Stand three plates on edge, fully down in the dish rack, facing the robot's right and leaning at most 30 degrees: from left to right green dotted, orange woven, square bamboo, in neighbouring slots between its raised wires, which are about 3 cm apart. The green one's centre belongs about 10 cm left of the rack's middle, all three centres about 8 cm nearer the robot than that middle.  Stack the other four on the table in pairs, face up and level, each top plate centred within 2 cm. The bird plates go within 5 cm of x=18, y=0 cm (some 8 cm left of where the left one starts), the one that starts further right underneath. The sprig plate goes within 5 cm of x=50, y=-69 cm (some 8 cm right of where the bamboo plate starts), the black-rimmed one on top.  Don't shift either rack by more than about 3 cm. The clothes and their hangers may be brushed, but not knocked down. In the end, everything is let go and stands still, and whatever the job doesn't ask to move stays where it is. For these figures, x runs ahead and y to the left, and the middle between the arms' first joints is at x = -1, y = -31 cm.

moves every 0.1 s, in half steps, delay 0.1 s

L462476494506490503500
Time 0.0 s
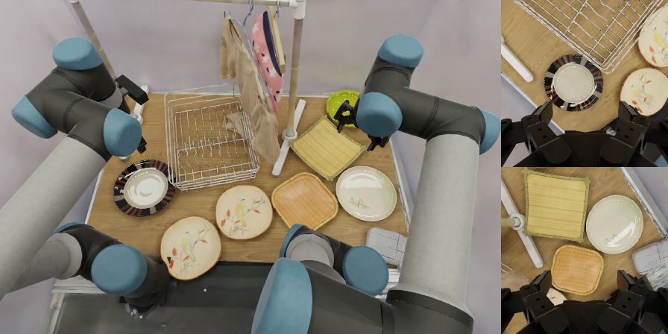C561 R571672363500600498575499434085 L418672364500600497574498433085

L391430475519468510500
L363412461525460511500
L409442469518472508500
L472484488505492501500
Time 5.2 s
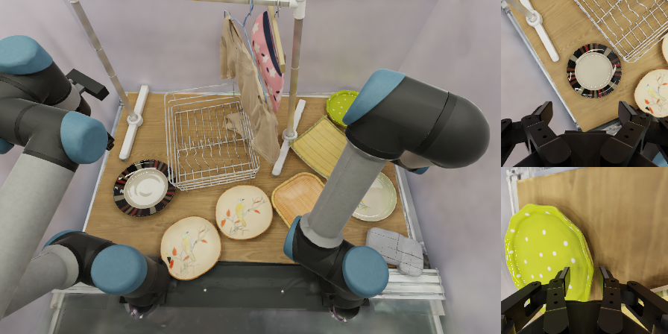C561 R603740427500589545499545411038 L400660359495600508585509448085

R500502504502500499493
R499502503500500500487
R500506500500500500493
R500506500500500500488
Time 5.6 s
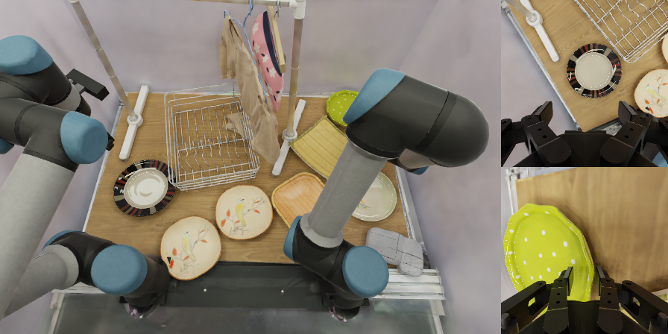C561 R603741427500589545499545411027 L400661359495600508585509448085

R500504500500500500494
R498502501500498500494
R498500501
R500498500500500500482
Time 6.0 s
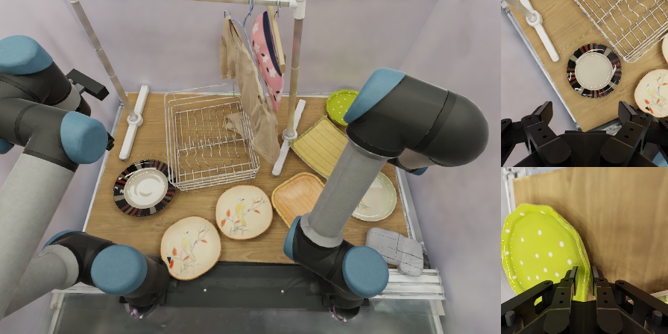C561 R602742427500589545500545411017 L400661359495600508585509448085

R500496500500500500483
R500494500499500498485
R500492500499500498488
R500488500499500498488
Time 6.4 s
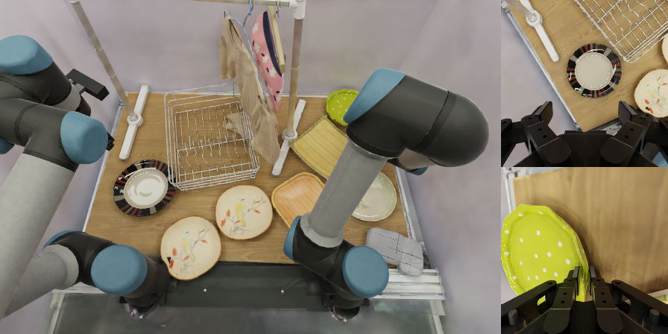C561 R602742427500589545499545411012 L400661359495600508585509448085

R500484500500500500488
R501480502
R501476502
R500470500496498498490
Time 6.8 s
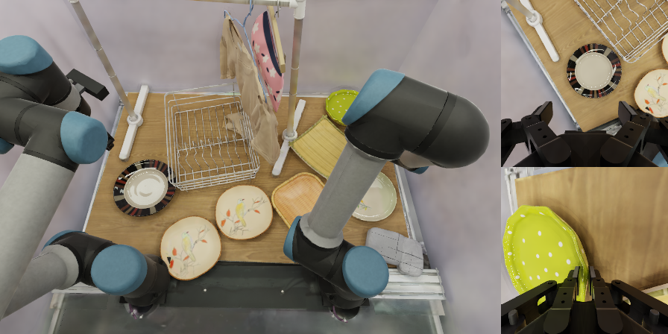C561 R602739427499590544499544410011 L400661359495600508585509448085

R499464498
R497462499495500499490
R497470499
R497470499495500499490
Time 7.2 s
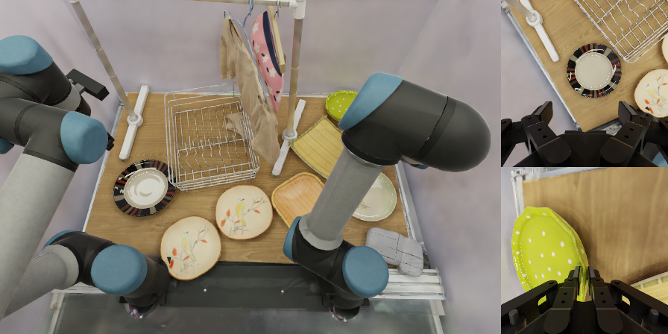C561 R602735426499591542499542409010 L400661359495600508585509448085

R499468498495498499490
R498464497492498498490
R498464497494500497490
R495464496494500497491
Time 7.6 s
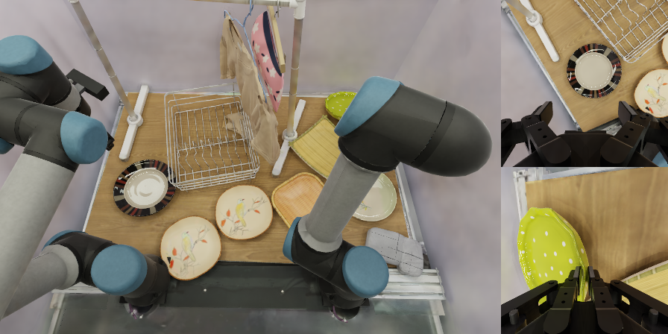C561 R601730426499592538499538408009 L400661359495600508585509448085

R496464498493500499491
R495464496493498499491
R496462498492500498491
R495462496492500498491
